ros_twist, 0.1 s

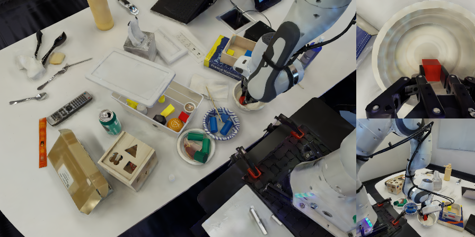R 379 -157 36, 0 0 -100, -87 49 0, 29. Camera 151 400 896, 35 -28 -89, -63 -78 0

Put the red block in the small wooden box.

twist: {linear: {x: -0.006, y: 0.008, z: 0.057}, angular: {x: 0.00, y: 0.00, z: 0.00}}
gripper: {position: 0.000}
